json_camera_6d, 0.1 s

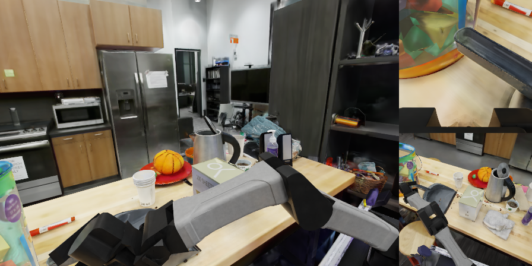R -213 350 396, -72 57 39, 29 -26 92, 21. Camera 449, -4 -96 -27
{"arm": {"position": [-0.213, 0.350, 0.396], "rotation": [-0.626, -0.779, -0.026, 0.290, -0.264, 0.920], "gripper": 0.021}}

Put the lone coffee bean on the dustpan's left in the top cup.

{"arm": {"position": [-0.210, 0.355, 0.399], "rotation": [-0.645, -0.764, -0.024, 0.288, -0.272, 0.918], "gripper": 0.020}}
